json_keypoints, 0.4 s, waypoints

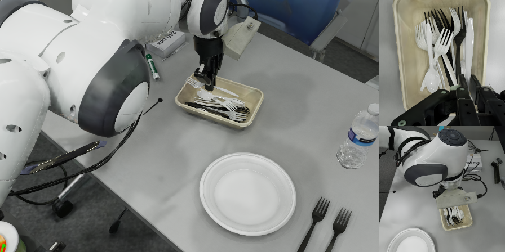R 742 130 113, 0 -7 -100, -97 -24 2, 11. Camera 107 -338 841, 50 43 -75, 65 -76 0
{"arm": {"points": [742.2, 138.6, 232.7, 757.3, 133.7, 112.7, 727.2, 126.3, 113.2]}}

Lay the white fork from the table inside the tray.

{"arm": {"points": [763.8, 143.6, 183.4, 775.8, 133.8, 64.0, 756.5, 128.6, 64.2]}}
